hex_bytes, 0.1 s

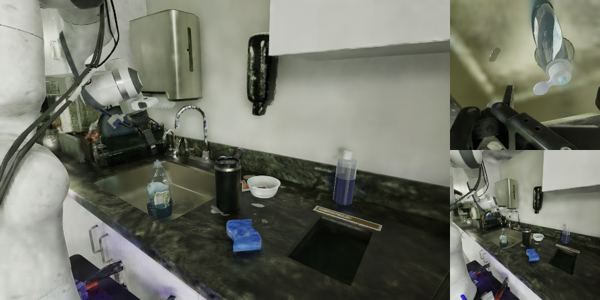R -286 260 914, 25 96 10, -48 3 88, 88. Camera 401, 0 27 96, 100 2 0

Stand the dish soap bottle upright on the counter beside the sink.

814824870800800800000
